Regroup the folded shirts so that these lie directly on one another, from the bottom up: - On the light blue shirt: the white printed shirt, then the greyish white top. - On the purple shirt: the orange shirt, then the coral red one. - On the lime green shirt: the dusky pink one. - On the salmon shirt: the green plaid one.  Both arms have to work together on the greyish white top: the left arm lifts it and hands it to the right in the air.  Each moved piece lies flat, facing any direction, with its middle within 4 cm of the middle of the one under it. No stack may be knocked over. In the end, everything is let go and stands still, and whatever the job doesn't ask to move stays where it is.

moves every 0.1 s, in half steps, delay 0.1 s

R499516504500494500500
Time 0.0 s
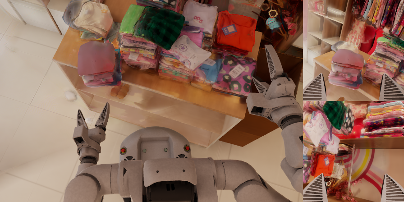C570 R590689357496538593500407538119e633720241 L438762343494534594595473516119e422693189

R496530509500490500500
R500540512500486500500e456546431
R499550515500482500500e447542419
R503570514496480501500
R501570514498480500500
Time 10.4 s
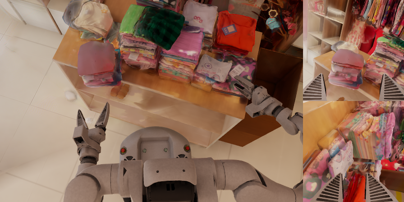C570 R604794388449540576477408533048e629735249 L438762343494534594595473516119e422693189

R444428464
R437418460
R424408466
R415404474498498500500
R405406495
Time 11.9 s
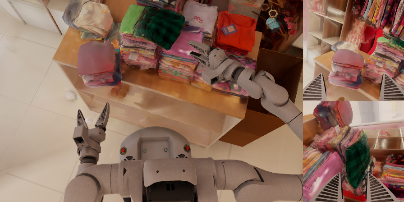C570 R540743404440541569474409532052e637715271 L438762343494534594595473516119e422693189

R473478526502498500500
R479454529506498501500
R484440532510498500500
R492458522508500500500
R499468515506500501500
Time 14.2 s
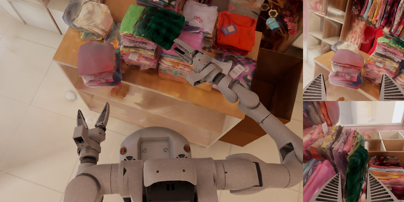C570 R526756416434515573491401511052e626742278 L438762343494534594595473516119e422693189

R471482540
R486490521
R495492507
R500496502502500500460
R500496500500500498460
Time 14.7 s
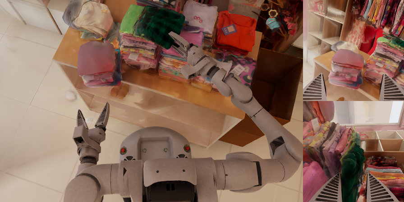C570 R521754423433512574492401509042e620748285 L438762343494534594595473516119e422693189

R500496500500500498469
R500496500500500500483e495506497
R502496502500500500484e495506497
R500502500500500500484
hold
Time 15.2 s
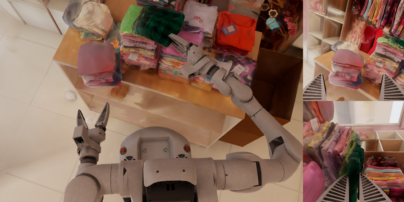C570 R521753423433512574492401509018e619748285 L438762343494534594595473516119e422693189

hold
hold
hold
hold
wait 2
R502484498502500502490 L498502509498498492495
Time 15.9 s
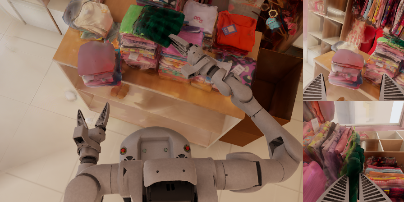C570 R521754423433512574492401509018e620748284 L438762343494534594595473516119e421695190

R504470497505500503490 L493504518499496486495
R504446491505500505490 L492502532500494478487
R508428488508500509490 L490504541498492470490
R531436480507500507490 L491502547500492467486
R551452469505502505490 L491500549500492467490
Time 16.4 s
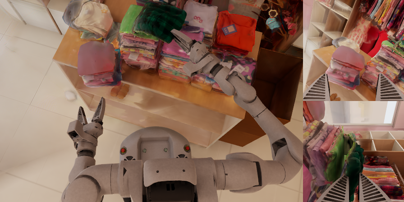C570 R524741422434505575496400504018e622746282 L436764349495538593587455522101e419702192

R563482459 L488504549498490468484
R568506454e530468435 L490504549500490467490
R572518453494500499490e514484430 L488502553499492465484
R574524452492502502490 L485504556499490464488
R583524448492502500490 L484504560498488460480
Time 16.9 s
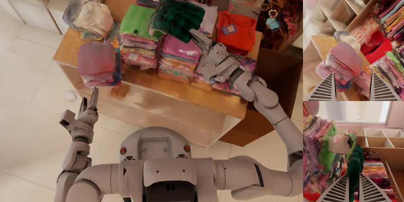C570 R543732413435502576497400500018e629738270 L433766360499541591566431531073e413717200

R595518444494502501490 L481502565499488455486
R606520440494502501490 L474500573498486451477
R616516438494504501490 L471502577498484449484
R622510439495504503490 L472500575499484453480
R622506439496504503490 L477500568499486455488
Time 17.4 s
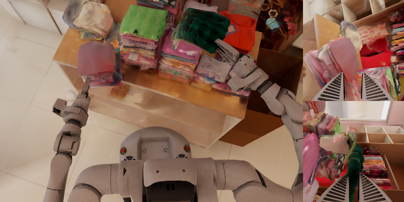C570 R570731400437503577497400501018e628737253 L428769376507543590527412540034e407733214

R621502441 L484498550500490467489
R619498441496504503490 L486498533500492480500
R600496449 L493500518500496490500
R583498459 L497500507
R558496472500502502490
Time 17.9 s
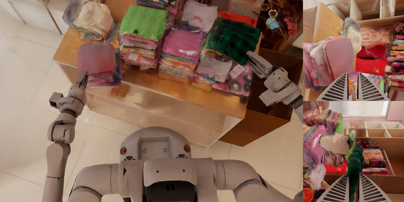C570 R598730386439504579497400503018e628735245 L425769385510542590505409542020e406741223

R537492482
R516494491
R505496497
R500496500
R500496500
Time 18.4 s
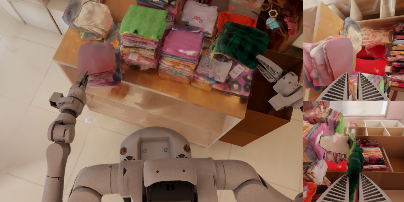C570 R605730383440504580498400503018e628735245 L425769385510542590505409542020e406741223

R498494500
R498494500
R498496500
R498496500
R498496500
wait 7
L500506512
L501510524
L497518547500500502495
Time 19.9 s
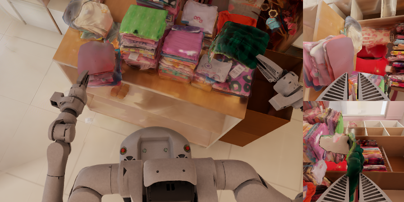C570 R605730383440503580498400502018e628734245 L426771387511542590504409542020e405742226

L497524566500500502495
L496528589500498502492
L494530603501498504495
L492528610503498504495
L490526612
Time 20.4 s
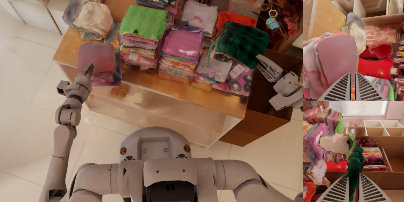C570 R605730383440503580498400502018e628734245 L428781405511545589503411545008e402748244

L489520598
L490514584
L496512560503500504496
L496512542
L499516527
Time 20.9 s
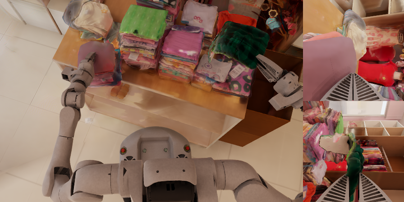C570 R605729383440503580498400502018e628734245 L427789424510544589504410544000e402752263

L500518518
L500510508
hold
L511500494
L522500485
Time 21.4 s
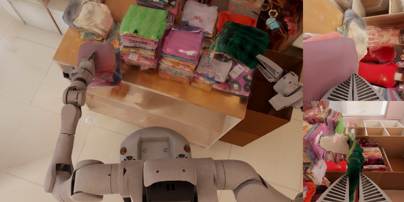C570 R605729383440503580498400502018e628734245 L427792427510543590504410543000e403753266

L530500478
L531502473
L531502473
L531502473
L531502473
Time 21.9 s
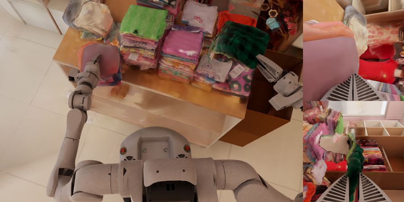C570 R605729383440503580498400502018e628734245 L434792422510543590504410543000e405755262

L531502473
L527502474
L526502476
L514488481
L505474485
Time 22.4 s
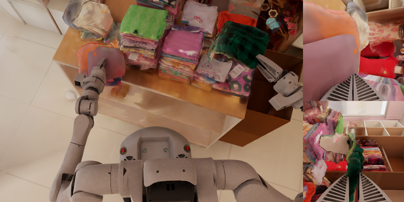C570 R605729383440503580498400502018e628734245 L441792416510544589504410543000e408756257

L494466473500500500514
L494466458500500500507
L494480430502500500513
L492492408502500500508
L494502389500502500518
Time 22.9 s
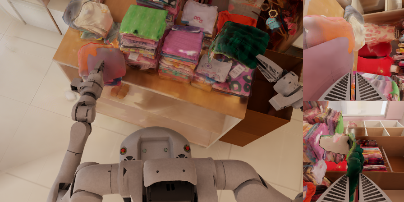C570 R605729383440503580498400502018e628734245 L439784406509542590504409542011e407753247

L497502382502502500514
L498506390500502500517
L498508398498502500512
L499504427500502500510
L501504447500500498506
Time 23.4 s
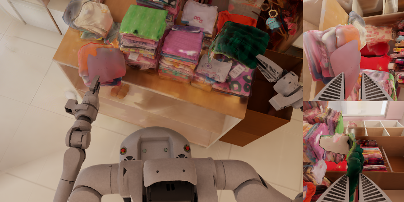C570 R605729383440503580498400502018e628734245 L436783382510540591505409540036e409742221

L503502473
L502500489
L502496498
L502496500
L504496499
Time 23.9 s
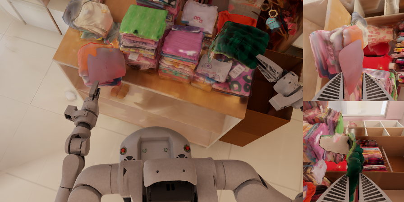C570 R605729383440503580498400502018e628734245 L436784377510541591504409541040e410738215

L504494499
L502496500
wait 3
L500510500508500500500
L500520498516500499500
L498542492520500498500
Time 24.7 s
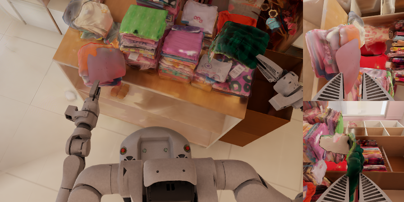C570 R605729383440503580498400502018e628734245 L437783377510534593503406534040e412739215

L498548492524500497500
L499550496524500497500
L499546504524500497500
L502530532516500499500
L505516556508500500500
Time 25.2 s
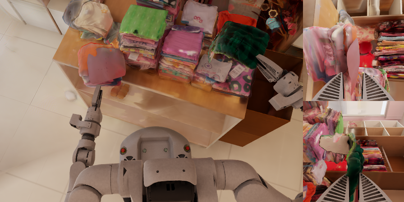C570 R605729383440503580498400502018e628734245 L437793377511516598501401516040e416744215

L506500560506500501500
L502498551
L500500529
L498500513
L498498502504498501460
